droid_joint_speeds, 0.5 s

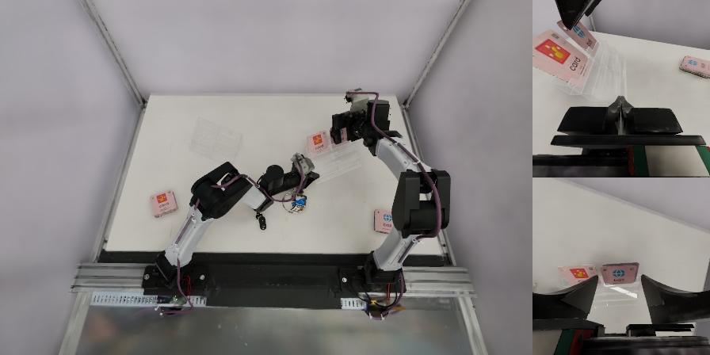R joints 2 100 71 -6 -17 -12, 486 -244 141, 78 32 -54, 39 -92 1, 85. L joints -48 134 64 70 16 1, 354 -153 41, 42 -90 -7, -91 -42 -2, 0. Camera -179 11 941, 50 2 -87, 2 -100 -1

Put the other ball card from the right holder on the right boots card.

[0.02, 0.06, 0.04, 0.05, 0.00, 0.00, 0.06, 0.00, 0.00, 0.00, 0.00, 0.00, 0.00, 1.00]
